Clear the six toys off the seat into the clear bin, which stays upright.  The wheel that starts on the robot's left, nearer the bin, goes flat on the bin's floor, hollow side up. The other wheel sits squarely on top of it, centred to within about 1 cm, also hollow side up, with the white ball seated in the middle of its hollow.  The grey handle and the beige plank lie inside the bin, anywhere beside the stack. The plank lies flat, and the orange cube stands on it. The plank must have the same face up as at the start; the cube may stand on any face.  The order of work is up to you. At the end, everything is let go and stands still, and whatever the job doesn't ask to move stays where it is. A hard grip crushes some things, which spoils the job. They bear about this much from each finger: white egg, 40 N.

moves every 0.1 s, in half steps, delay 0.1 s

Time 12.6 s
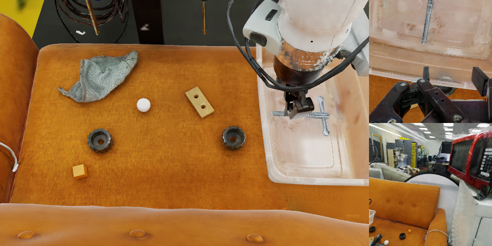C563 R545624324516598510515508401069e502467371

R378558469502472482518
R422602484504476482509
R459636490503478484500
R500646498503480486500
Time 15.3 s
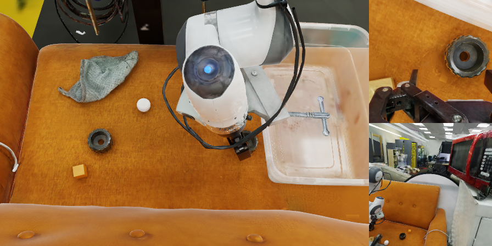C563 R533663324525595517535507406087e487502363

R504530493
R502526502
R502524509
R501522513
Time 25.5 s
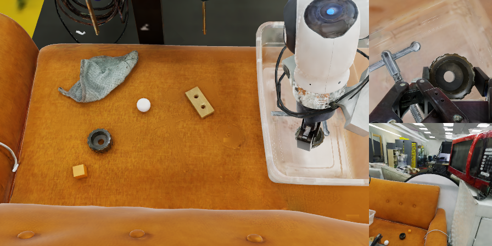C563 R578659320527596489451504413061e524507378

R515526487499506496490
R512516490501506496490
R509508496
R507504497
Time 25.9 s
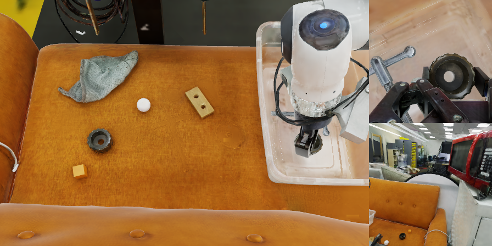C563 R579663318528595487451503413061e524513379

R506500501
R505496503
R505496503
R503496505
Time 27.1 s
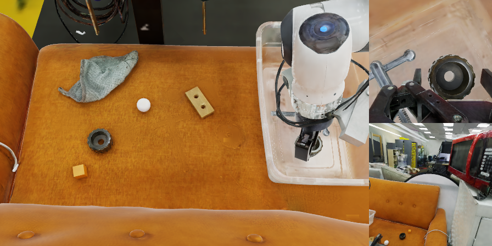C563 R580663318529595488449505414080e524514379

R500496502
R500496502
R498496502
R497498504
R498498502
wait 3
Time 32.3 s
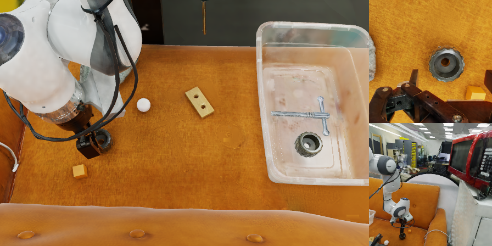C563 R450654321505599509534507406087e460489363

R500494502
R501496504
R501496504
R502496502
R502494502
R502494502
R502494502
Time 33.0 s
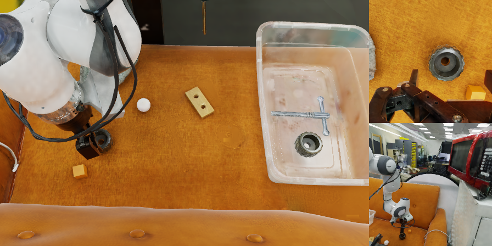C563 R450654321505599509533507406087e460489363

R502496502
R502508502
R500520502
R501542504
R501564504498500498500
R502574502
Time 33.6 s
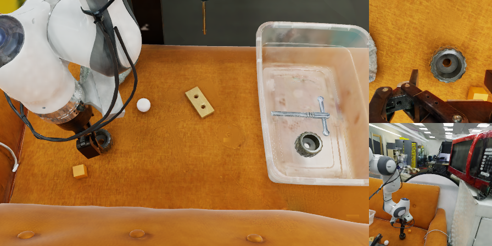C563 R450656322505599511533508406087e460491363

R501576496
R500566490
R499556485
R499544484
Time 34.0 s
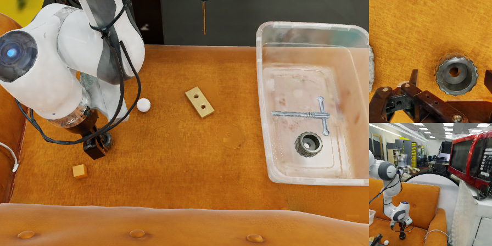C563 R450664324505599512533509406087e460497363

R499536484
R499528485
R500522488
R500518488
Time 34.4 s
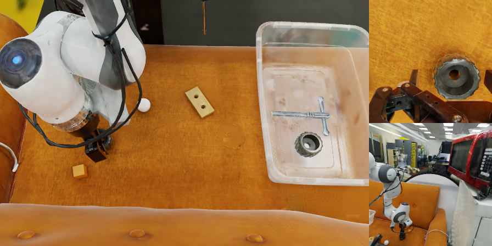C563 R450666324505599511533509406087e460500363

R500516488
R500516490496500499460
R500516490496500499460
R502516492496500499460
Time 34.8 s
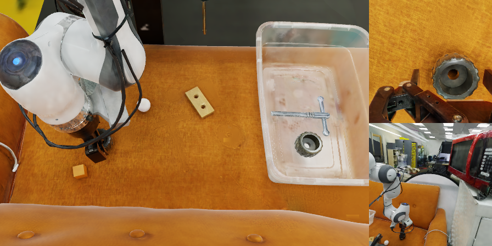C563 R450667323505599511534508406075e460501363

R501512494496500499461
R501508494498502500470
R501506496498502500474
R501506496498500500474
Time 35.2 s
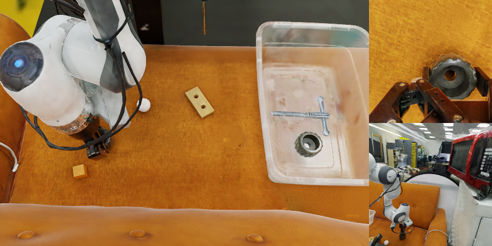C563 R450668322505599510533508406061e460502364

R500506498498500500474
R500506498
R500506498
R500506498
R500506498
R500506498
R500506498
R500506498
R500490498
R499474496
R503456495
R507438497
R535424501
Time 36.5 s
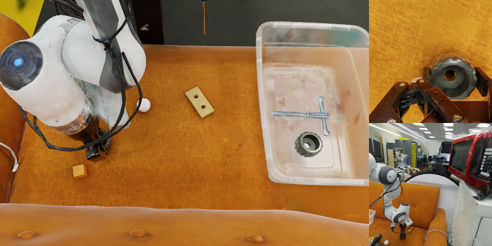C563 R450667320505600508533506406061e460500363

R562414507
R603404513504496499490
R633398517506494501490
R655392520505494503490
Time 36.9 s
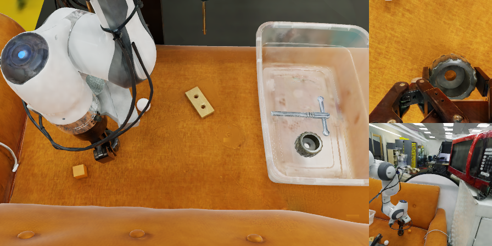C563 R462659318508599507536504407061e465494362

R663388523505494505490
R662388525505492505490
R658388527505492505490
R654390528505492505490
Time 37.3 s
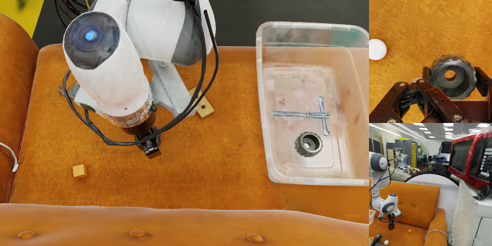C563 R489648317508599507542503409061e481484362

R652390527505492505490
R649392529507492506490
R649394529507492506490
R648396526507492506490
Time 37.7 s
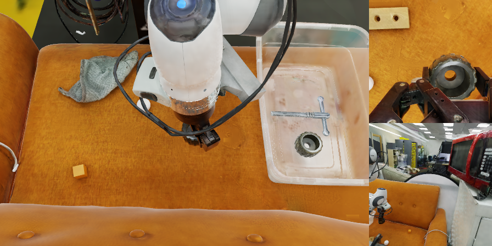C563 R516637316508599507548502413061e496475366

R646400526507492506490
R646406524505492507490
R645412518505492507490
R651424513504492509490
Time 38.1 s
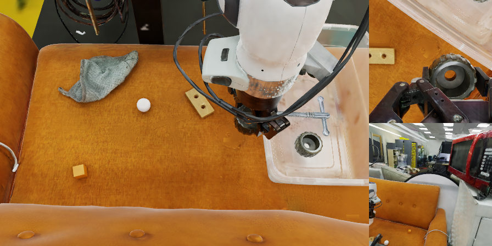C563 R542626318508599507555502416061e509469372

R651432509504492509490
R650452506502492509490
R647472502502492509490
R616514500502494511490
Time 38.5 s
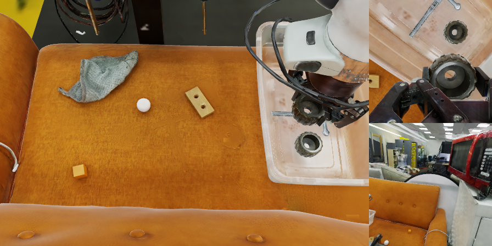C563 R571619319509599509560502420061e520471378

R587554495502496511490
R542604494500496510490
R512640492500496510490
R496650491500496510490
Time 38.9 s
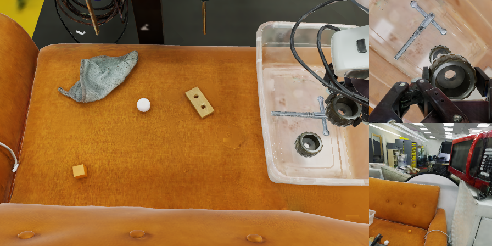C563 R579632320508599510563503422061e526484379

R494646489498496510490
R501618486496498507490
R505590485497498505490
R508558483497498505490
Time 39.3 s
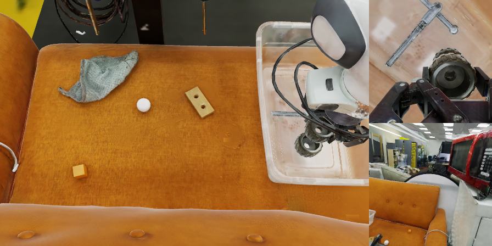C563 R578650320507599511563504422061e526500378

R507536485497498505490
R504520489499498506490
R504510493498498508490
R501502496500498508490
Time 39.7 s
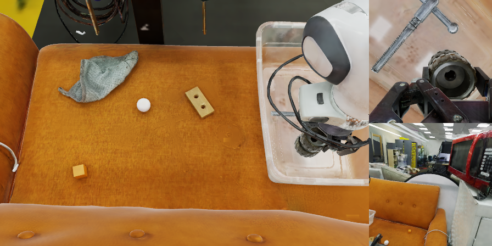C563 R579656319508599509563502422061e525509379

R498496500500498508490
R498492502500498508490
R496490501502498509490
R495488503502498509490
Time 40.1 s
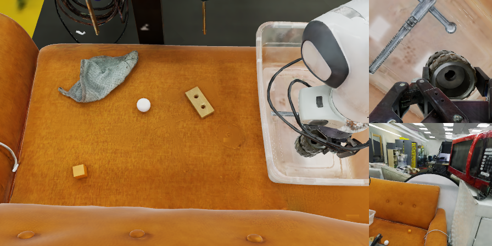C563 R580657318508599509563502422061e525511380

R495488503502498509490
R495490503500500508490
R495490503501502506490
R497492504
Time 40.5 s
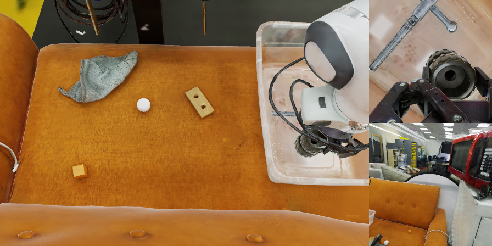C563 R579657318505599509564504423061e525511380

R499492504
R500492502
R500494502
R498496502
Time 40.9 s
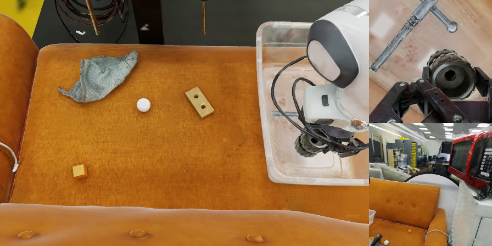C563 R579656318504599510563505423061e526510380

R497498504
R497498504
R497500504
R497500504
hold
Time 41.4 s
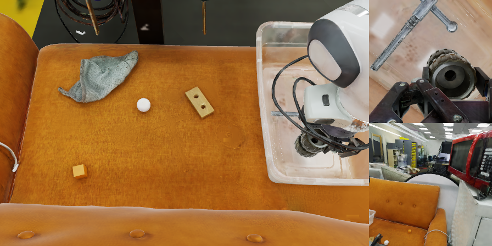C563 R579656318504599510563505423061e526510380

hold
hold
hold
hold
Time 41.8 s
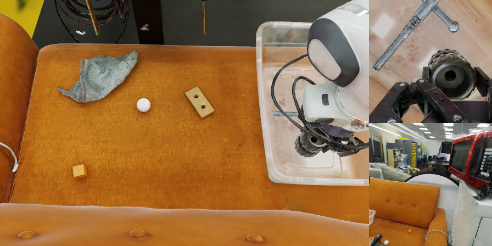C563 R579656319504599510563505423061e526510380

hold
hold
R500500498498500500519
R500502498498500500519
R500500498498500500519
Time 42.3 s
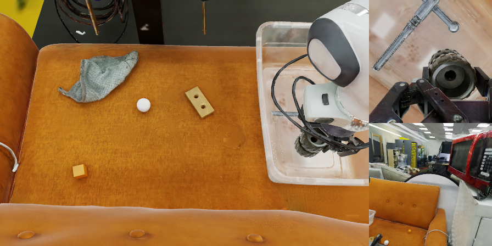C563 R579656319504599510563505423068e526510380

R500500498498500500512
R500484498
R500468500
R500430500
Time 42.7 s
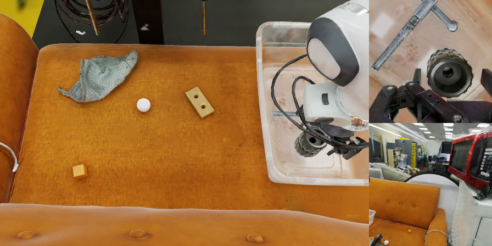C563 R579655318504600509563504423080e526507380

R500400502
R499364506502496502500
R496340509502492502500
R473346521502490502500
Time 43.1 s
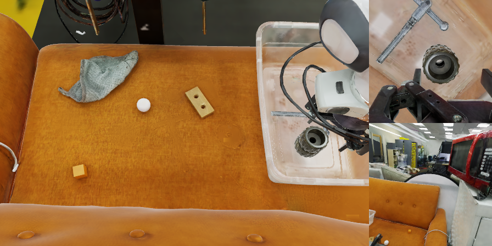C563 R581637316505600507564502423080e527491379

R449360530501488504500
R398400546501486504500
R360432555499484504500
R328468562498480502500
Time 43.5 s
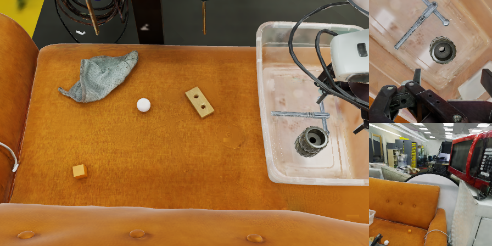C563 R569622320503600507567503426080e523472379

R313490565498480502500
R311506565496478501492
R322514563496476499492
R331522559496476499487
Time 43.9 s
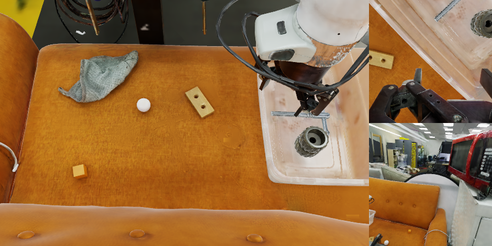C563 R542624327500600505572504431072e515464377

R338528554496476497494
R343532547496478497491
R346538544495478497500
R347546538495480495500
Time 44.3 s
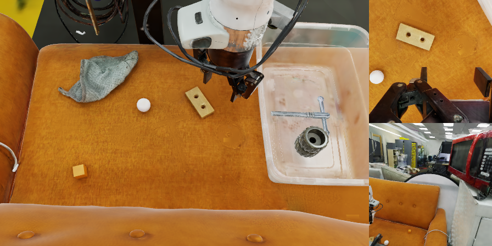C563 R514629337498600503579504438062e503462372

R348556536495480495500
R351570530495482497500
R354580527495482497500
R374586519495484497500
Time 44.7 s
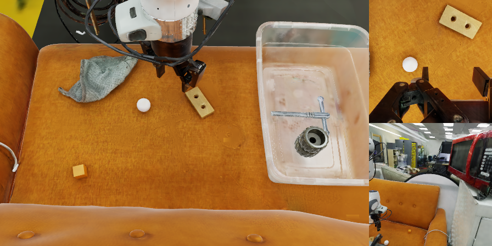C563 R490635345498600502583502444062e488467367

R396590511496488497500
R433584498496490499500
R460578484496492499500
R485562472494492499500
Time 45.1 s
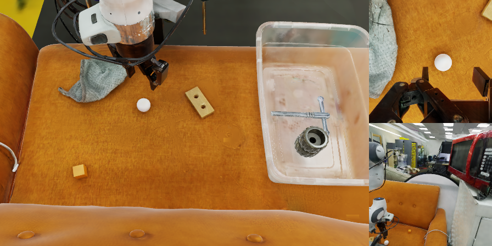C563 R476644351499600502585502447062e478475363

R496546469494494499500
R498534469496494499500
R496526471496494499500
R497524473496494499500
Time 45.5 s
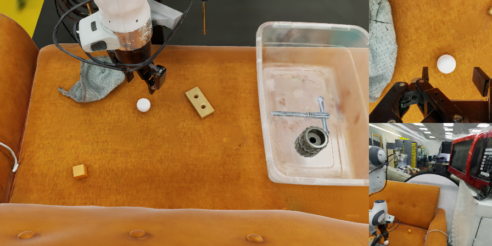C563 R476647350499600501585501447062e477479363

R497524475496494499500
R496522479
R497518485
R496512491
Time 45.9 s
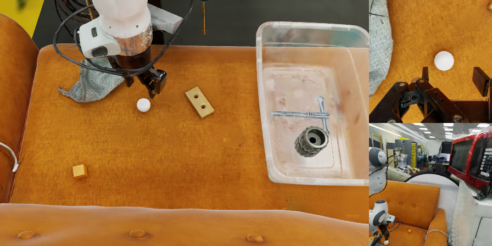C563 R476649347499600500586501449062e477481362

R496504497
hold
R502494500
R504494501
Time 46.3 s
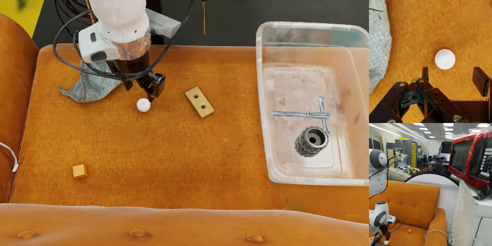C563 R475650347499600499586500450062e476483362

R504494503
R504494503
R504494503
R502494502
R502494502
R500494502
R500494502
R499508504
R499520504
R498544502
R498568502
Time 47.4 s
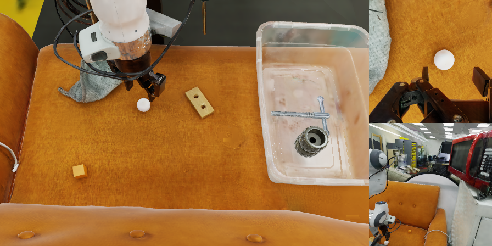C563 R476651347499600500586500450062e476485362

R498580500
R499584496
R499574494
R498562491
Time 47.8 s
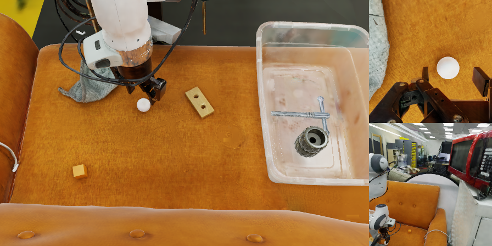C563 R476658348499600500586501450062e476490361

R498550489
R498540489
R498532491
R497526493
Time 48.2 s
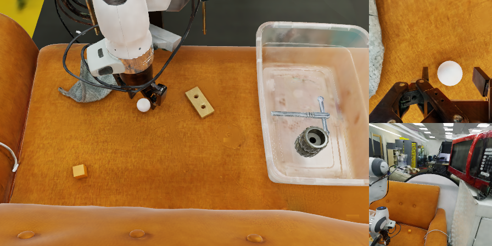C563 R476662348499600500587501450062e476494361

R499522496
R499520496
R499520496
R499518496
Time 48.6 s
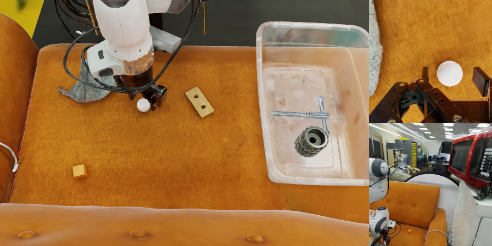C563 R476664347499600500587500450062e476496361

R498514498500502500460
R498508498500502500460
R498502498500502500460
R500498500500500500461
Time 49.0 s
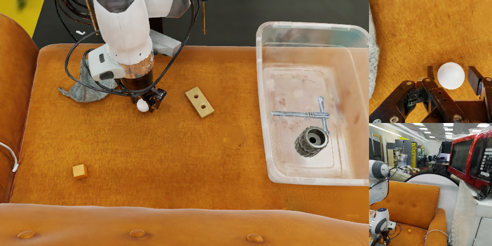C563 R475665347499600499586500449038e476498361

R500496500500500500471
R500496502502500500476
R500496502502500500476
R500496502502500500476
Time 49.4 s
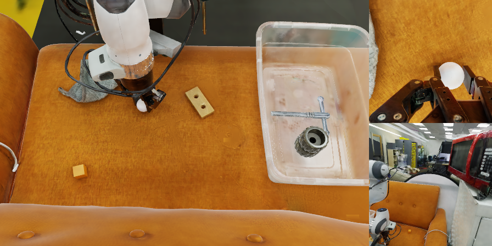C563 R475665347499600499586500449035e476498361

R500496502
R500496502
R500496502
R500496502
R500496502
R500496502
R500496502
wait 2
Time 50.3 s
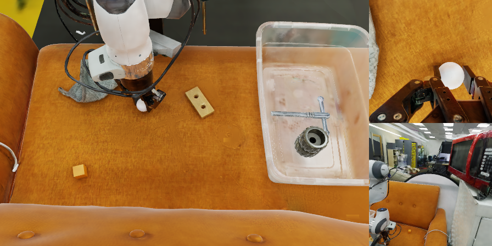C563 R475665347499600500586501449035e476497361

hold
hold
hold
hold
hold
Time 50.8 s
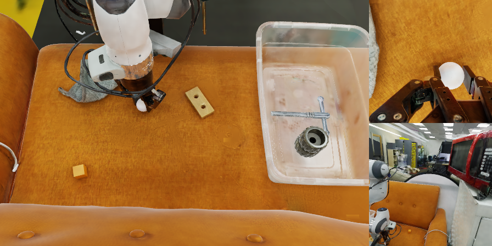C563 R475665347499600500586501449035e476497361

hold
hold
R500484498
R500468498
R500434498
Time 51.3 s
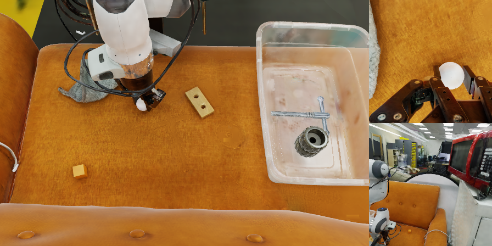C563 R475663347499600500586501449035e476493361

R500404500
R513388499500498500490
R525384497
R566388489500496500490
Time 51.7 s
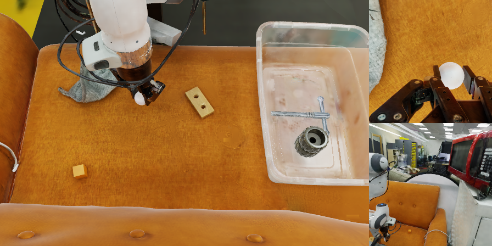C563 R477651346500600499586500449035e478484362

R600394480
R635404471502494502490
R657412463501494504490
R668420459501494504490
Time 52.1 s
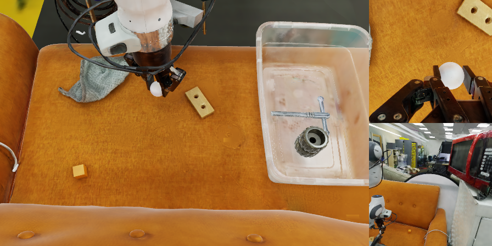C563 R493637342501600500588499453035e487470366

R669426455
R665434450499498504490
R665440442497498504490
R664448438497498504490
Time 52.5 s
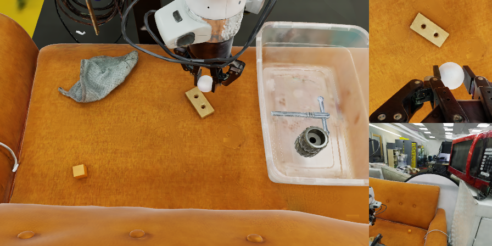C563 R524625336501600501591500458035e505460375

R663454434497498504490
R665460432497498504490
R668466429495498503490
R670478427495498503490
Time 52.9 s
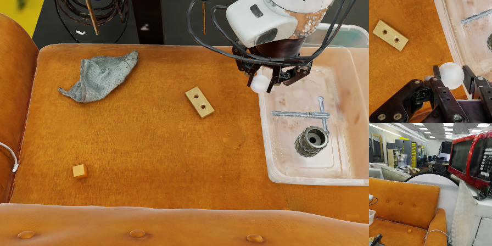C563 R546617330501600502592500461035e515457381

R674488428495498503490
R662520429495500505490
R649550431495500505490
R606596442495500505490
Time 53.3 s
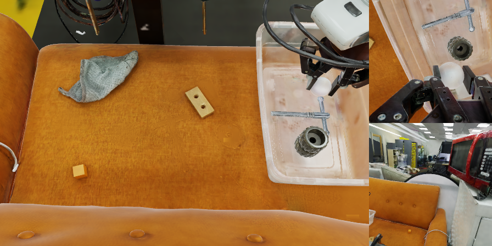C563 R570612324501600502593500464035e523462384

R569632451493500505490
R535660460493502505490
R517672467493502505490
R513652468493502503490
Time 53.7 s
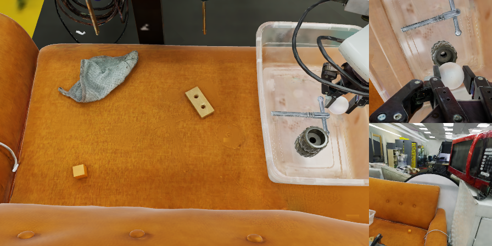C563 R577628322500600503594501466035e529477382

R517630469491502502490
R519598469490502500490
R519574469490502500490
R516556473490502500490
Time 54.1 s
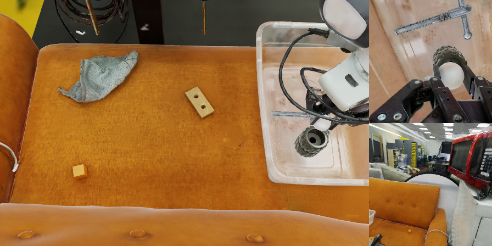C563 R578643321499600504594502466035e530492381

R514544474490502500490
R511534478492502500490
R508528479491502502490
R506524483491502502490
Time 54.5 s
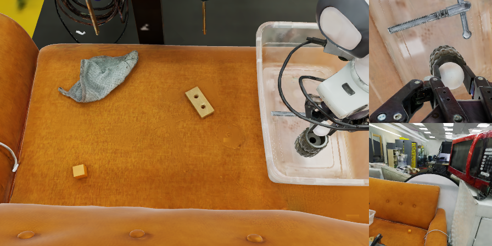C563 R579645320500600503594501466035e530495381

R505524485493502503490
R503524486493502503490
R503524486493502503490
R502522488493502503490
